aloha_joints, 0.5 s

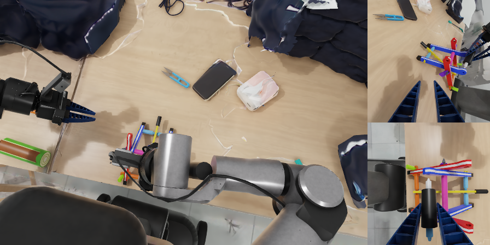R joints -64 -49 68 -136 115 -77 96, 207 -10 140, -2 32 -95, 100 6 0, 27. L joints -8 63 -14 -94 -59 -68 -41, 305 203 138, 11 -84 -53, -70 -44 56, 23. Camera 189 -120 911, 21 6 -98, 26 -97 0
[-0.131, 1.095, -0.237, -1.641, -1.026, -1.194, -0.708, 0.23, -1.115, -0.855, 1.179, -2.372, 2.008, -1.341, 1.678, 0.26]

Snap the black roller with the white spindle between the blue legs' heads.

[-0.061, 1.105, -0.335, -1.856, -1.149, -1.027, -0.507, 0.23, -1.115, -0.855, 1.179, -2.372, 2.008, -1.341, 1.678, 0.00]
